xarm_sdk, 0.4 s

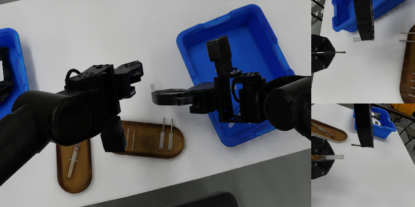R 440 -59 108, 33 70 -63, 22 -70 -67, 8. L 512 -24 148, 41 -40 -82, 28 91 -30, 2. Camera 255 -4 1021, 18 -5 -98, -25 -97 0
right.set_servo_cartesian([440.3, -59.3, 108.3, -132.9, -23.1, -5.3])
right.set_gripper_position(66)
left.set_servo_cartesian([512.2, -24.0, 148.1, -159.8, 28.7, 173.1])
left.set_gripper_position(20)

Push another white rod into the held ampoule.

right.set_servo_cartesian([440.4, -59.2, 108.4, -133.0, -23.0, -5.3])
right.set_gripper_position(0)
left.set_servo_cartesian([513.7, -50.8, 142.3, -148.9, 32.7, 181.1])
left.set_gripper_position(0)
